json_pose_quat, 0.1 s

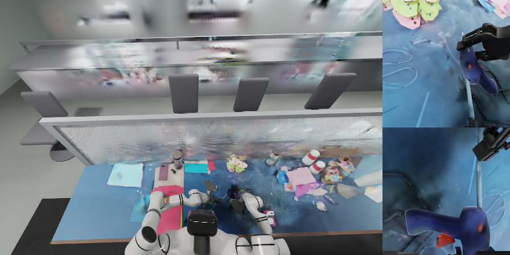R 397 -257 94, 53 13 -84, 65 56 50, 41. L 308 -141 95, 19 -55 -82, -71 -65 27, 5. Camera -64 28 1316, 66 4 -75, 5 -100 -2
{"right": {"position": [0.397, -0.257, 0.094], "rotation": [0.219, 0.429, 0.857, 0.184], "gripper": 0.041}, "left": {"position": [0.308, -0.141, 0.095], "rotation": [0.231, 0.888, -0.346, 0.197], "gripper": 0.005}}

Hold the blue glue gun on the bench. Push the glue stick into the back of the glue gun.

{"right": {"position": [0.396, -0.255, 0.093], "rotation": [0.216, 0.429, 0.857, 0.185], "gripper": 0.000}, "left": {"position": [0.309, -0.142, 0.096], "rotation": [0.233, 0.886, -0.346, 0.202], "gripper": 0.000}}
